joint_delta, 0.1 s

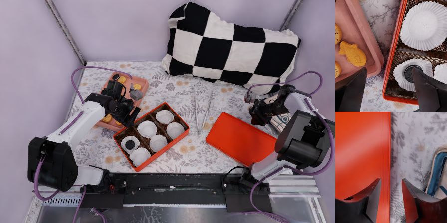R joints -27 95 64 -54 -30 -82, 291 -388 73, 28 42 -86, 84 -54 2, 34. L joints -14 80 57 -44 12 22, 274 216 108, 33 -28 -90, -63 -78 2, 66. Camera -123 11 857, 51 2 -86, 1 -100 -2

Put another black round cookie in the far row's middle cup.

R500500500500500500499 L525572576495488483501
